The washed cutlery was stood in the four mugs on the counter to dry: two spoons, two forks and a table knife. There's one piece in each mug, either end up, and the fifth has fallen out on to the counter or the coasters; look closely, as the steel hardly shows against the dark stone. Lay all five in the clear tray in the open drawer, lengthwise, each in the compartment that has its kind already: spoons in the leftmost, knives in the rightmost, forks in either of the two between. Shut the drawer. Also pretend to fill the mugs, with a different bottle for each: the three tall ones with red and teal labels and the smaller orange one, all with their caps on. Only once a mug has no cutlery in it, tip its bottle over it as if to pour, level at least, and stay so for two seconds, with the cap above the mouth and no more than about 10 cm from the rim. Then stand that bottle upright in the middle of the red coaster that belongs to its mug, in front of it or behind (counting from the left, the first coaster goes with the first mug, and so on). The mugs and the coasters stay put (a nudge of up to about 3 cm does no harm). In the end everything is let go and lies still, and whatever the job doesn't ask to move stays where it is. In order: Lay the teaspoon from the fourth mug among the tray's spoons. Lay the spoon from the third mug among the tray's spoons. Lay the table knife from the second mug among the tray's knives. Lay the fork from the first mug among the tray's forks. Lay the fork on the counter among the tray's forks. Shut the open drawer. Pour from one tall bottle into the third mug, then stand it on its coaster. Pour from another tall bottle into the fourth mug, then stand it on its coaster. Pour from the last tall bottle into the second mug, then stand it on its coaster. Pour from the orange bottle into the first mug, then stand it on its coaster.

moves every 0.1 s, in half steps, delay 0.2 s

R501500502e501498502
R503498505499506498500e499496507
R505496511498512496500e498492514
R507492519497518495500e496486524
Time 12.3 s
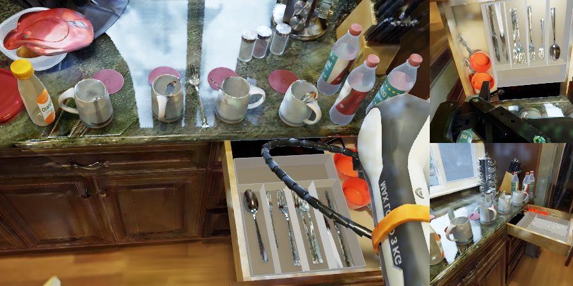C557 R588653333504598517400504503088e545594208

R512488530497526493500e495480536
R517484541497532488500e493472550
R521482550496538486500e492468562
R524482560497544484500e490464573
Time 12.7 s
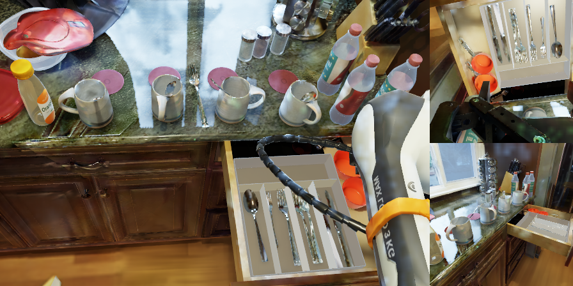C557 R587653334505599516400504509088e545593209

R525484566497548484500e490462582
R523486576499552483500e492462590
R519488582500554482500e494464596
R516490590503556483500e495466602
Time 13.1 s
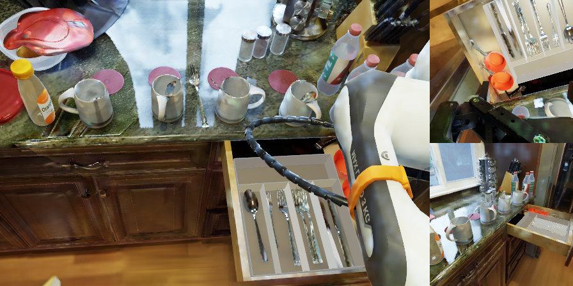C557 R588651341515598512406510531088e544589218

R510494597505556482500e498468607
R506498601508556483500e499472611
R501504606508556485500e503476614
R497510610511556486500e506482616
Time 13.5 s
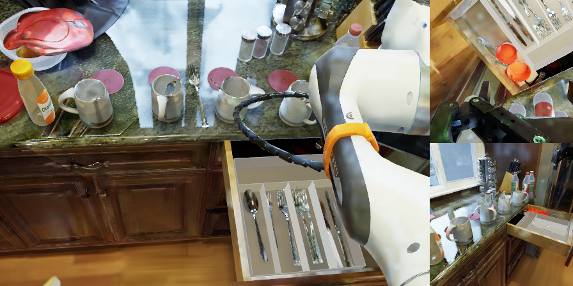C557 R588651353525597508418516556088e543585230

R491514613514556487500e508486616
R486520615516554488500e510492615
R481524613517552490500e514496613
R477528610519552493500e515502610
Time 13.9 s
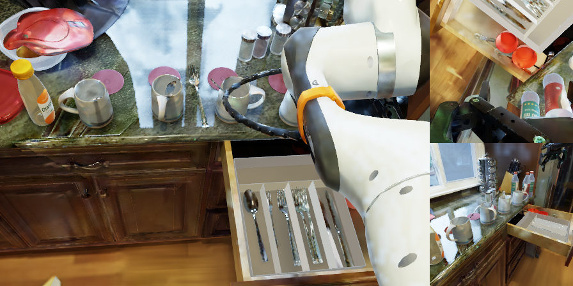C557 R585654367533594505438517577088e544582244

R474530608520550495500e517506605
R472530604521548497500e518510600
R470532600521544497500e519512595
R469532594520542500500e520514588
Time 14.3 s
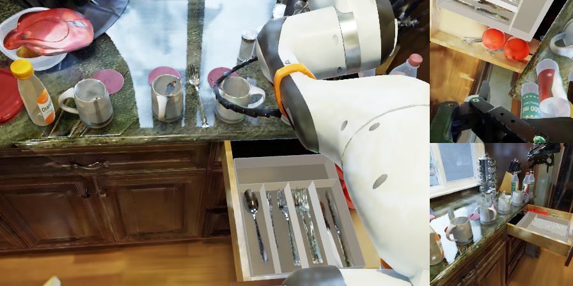C557 R580659379536593505457512590088e545582257

R470530587521538501500e519516582
R473528579519536502500e519518573
R476524571517532503500e517518565
R474520563514528502500e516516557
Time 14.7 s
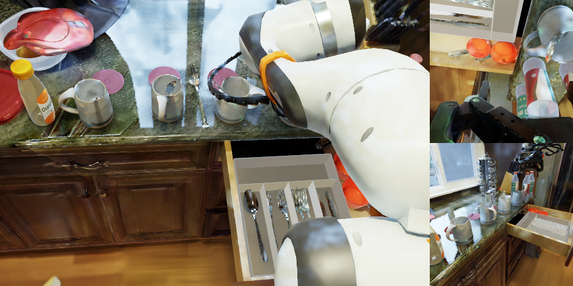C557 R573665392538593506479502598088e547584270

R477516555512522503500e513516547
R482510546512518501500e511512537
R492504535509512500500e510510526
R500498524506508499500e508506516
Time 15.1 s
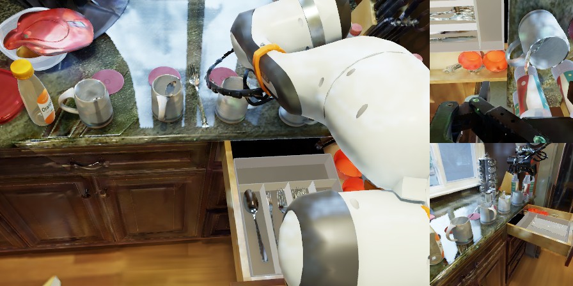C557 R569670400537593507492496600088e549586277

R504494518504504500500
R506492513
R506492513
R505494511
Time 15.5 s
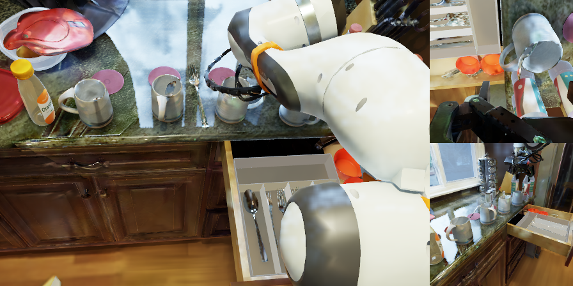C557 R568671402536593507496494600088e550586279

R502496510
R502498508
R502500504
hold
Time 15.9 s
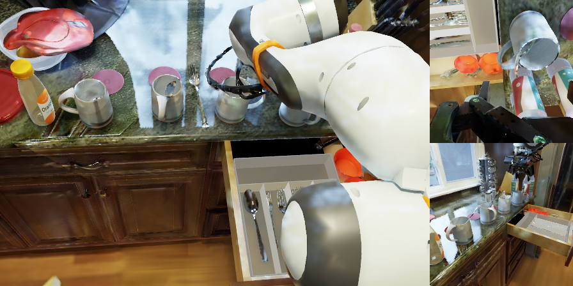C557 R568670403536593508497493600088e550586279

hold
hold
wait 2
R508528503496500500463
R518556505493500499463
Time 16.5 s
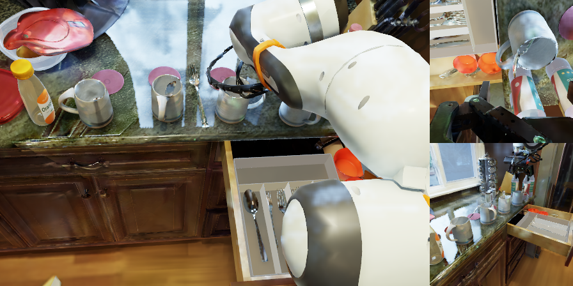C557 R568670403536593508497493600088e550587280

R516554506493500499467
R520564506496500500478
R524566504498500501488
R525564501
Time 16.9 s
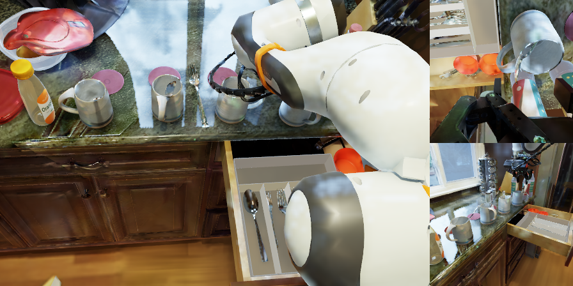C557 R570675404537593506497495600059e552588283

R526562499
R522550494
R516538492
R509522491
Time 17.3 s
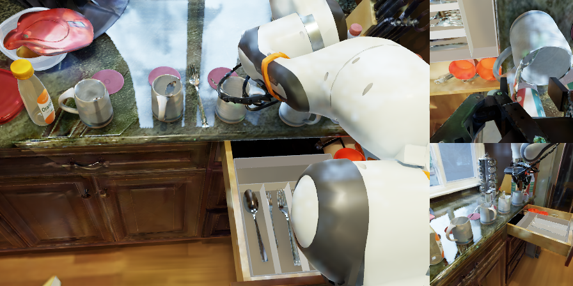C557 R574685405536593505496496600051e554590287

R506510490
R505504491499500498460
R505502491499500498460
R504502489499500498460
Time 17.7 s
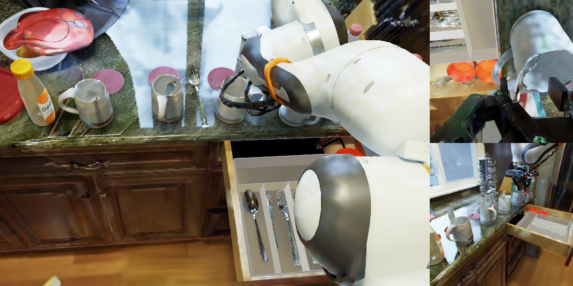C557 R575688406536593505496496600050e555590288

R502502490499500498463
R502502490499500498474
R501500493500500500484
R500500491500500500493
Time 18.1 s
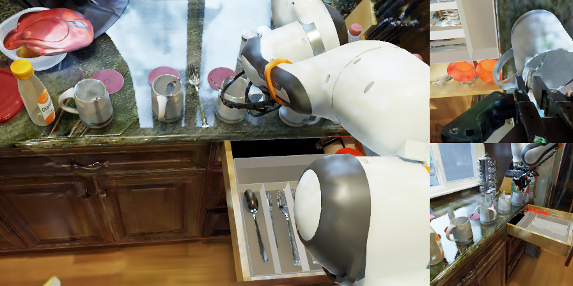C557 R575688406537593505496496600012e555590288

R499506485496502500495
R499506485496502500495
R499506485496502500495
R501506484
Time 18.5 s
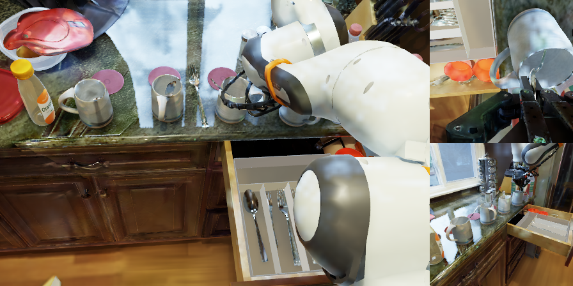C557 R575688406537593506496495600006e555590288

R500506487
R500506487
R500506487
R501496484
R501486484
R501452479
R500422476
R499382474
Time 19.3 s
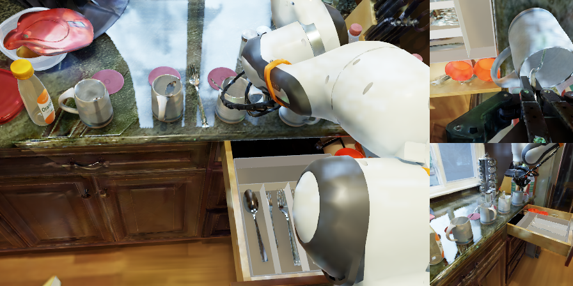C557 R575687406537593506497494600006e554590287

R496350482
R494334487
R493332490502496504496
R492382497501496506496
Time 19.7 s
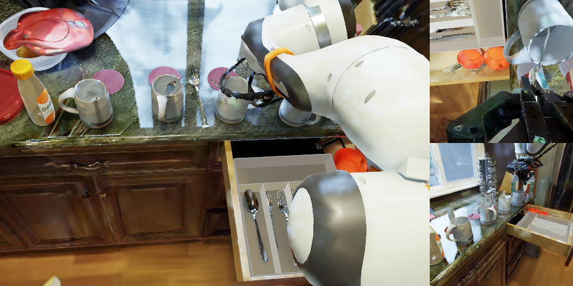C557 R576676401539592503499497600005e552588282

R491430504501496506496
R493470512499496507496
R494488516498496505496
R494492516499496507496
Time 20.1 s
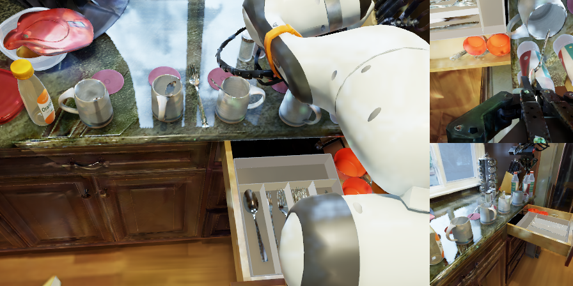C557 R576657398540592505499495600005e549585275

R495490518499496507496
R495490518498496505496
R498490514
R498496510
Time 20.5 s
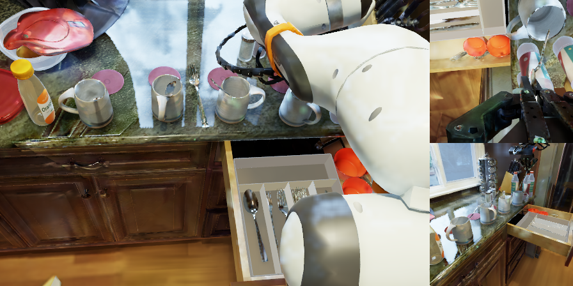C557 R576656399538592505498496600005e549585275

R496500506
hold
hold
hold
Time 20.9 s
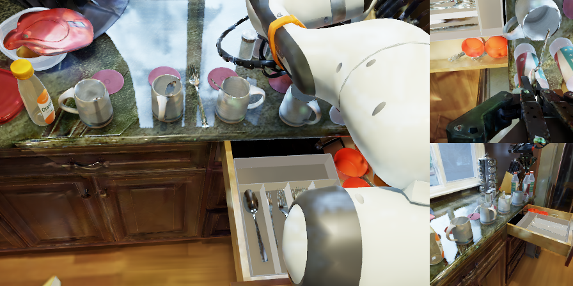C557 R576655400537593505497496600005e550586277

R500498496
R501498497
R503498496
R501498497
R501498497
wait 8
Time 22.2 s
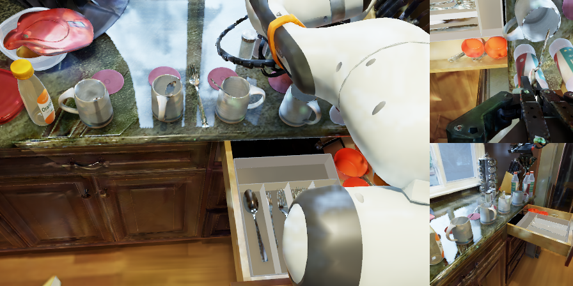C557 R575655400537593504497497600005e550586277

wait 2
R493504481495486503496
R487508464487470506496
R480516448485458510496
R479520437483452510496
R479526437484450512496
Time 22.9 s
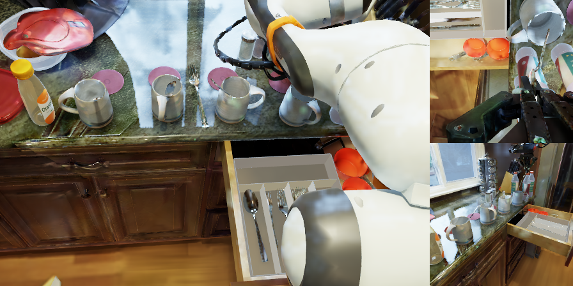C557 R574656398535594503489501599005e549585276

R481532441484448512496
R483538446484448514496
R483542450486448513496
R483544455486446513496
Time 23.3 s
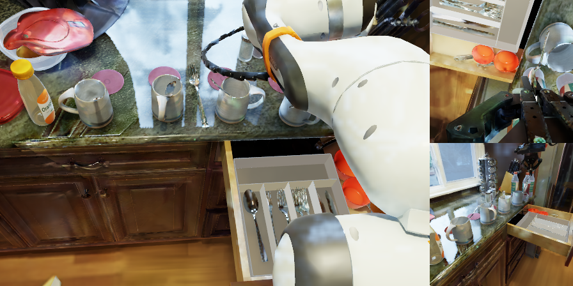C557 R570660388529596500466511593005e547584269

R482544458486446513496
R481544460486446513496
R479542461486448513496
R480544463486448513496
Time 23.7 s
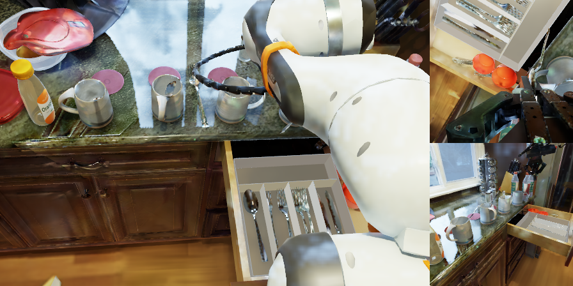C557 R568666380524597496442518580005e545583264

R479544466486448513496
R480546467487446515496
R481546469487446515496
R481548469487448515496
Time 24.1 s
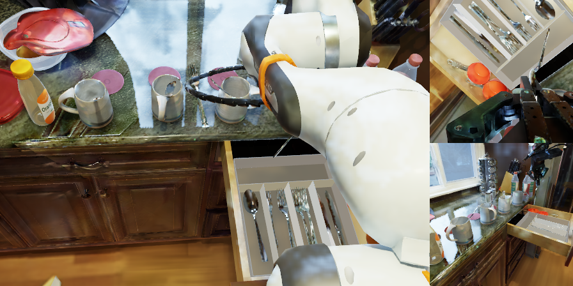C557 R565672374520598491425521563005e544582262

R481548469487448515496
R480550472487448515496
R480550472487448515496
R480552472487448515496
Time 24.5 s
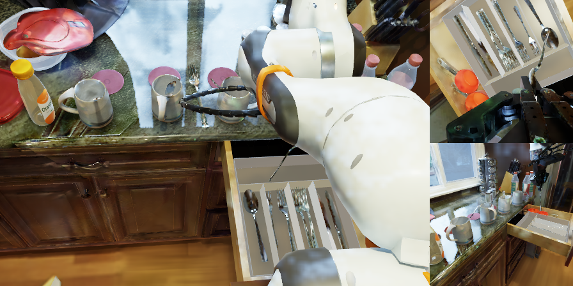C557 R563680367516597484409521536005e544582261

R481554474487448515496
R479558474487448515496
R480562476487448515496
R478566477487448515496
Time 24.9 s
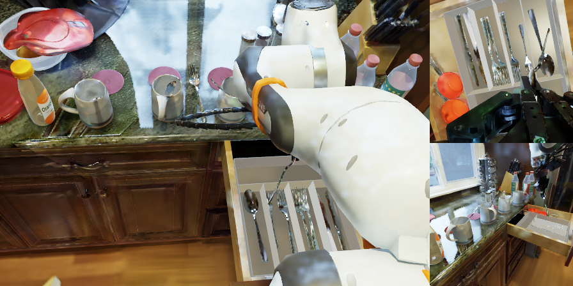C557 R560687360515596478402517510005e544582261

R479570479485448516496
R481572478485448516496
R481576478484448514496
R484580481486452513496
